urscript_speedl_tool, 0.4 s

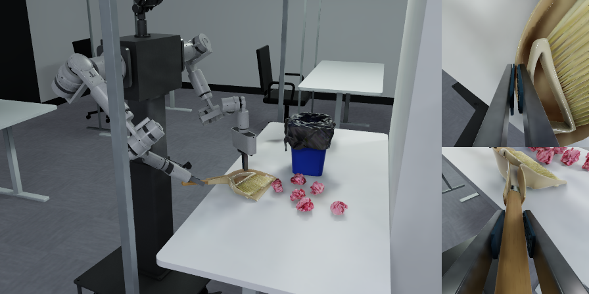R -90 790 1714, 77 56 30, 43 -12 -89, 21. L 114 789 1881, 6 100 3, 49 0 -87, 3. Base. Camera 846, 0 34 94, 100 0 0

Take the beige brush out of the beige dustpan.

speedl(in_tool([0.021, 0.006, -0.018, -0.02, -0.02, 0.03]), a=5) # right
rq_move(254) # right
speedl(in_tool([-0.001, 0.001, 0.000, 0.00, 0.00, 0.00]), a=5) # left
rq_move(255) # left
set_base([0.000, 0.000, 0.000])
